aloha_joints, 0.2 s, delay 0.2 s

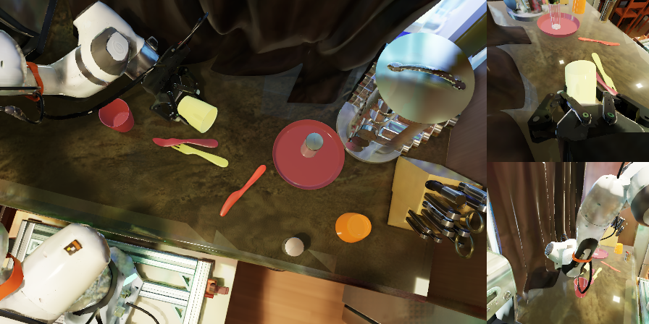R joints 57 41 -53 -129 -11 132 -56, 450 -113 28, -27 -66 -70, -94 35 4, 65. Camera 146 -314 1024, 20 4 -98, 22 -98 0
[1.000, 0.723, -0.916, -2.247, -0.192, 2.303, -0.974, 0.74]

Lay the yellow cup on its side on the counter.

[1.025, 0.739, -0.924, -2.229, -0.204, 2.295, -0.935, 0.28]
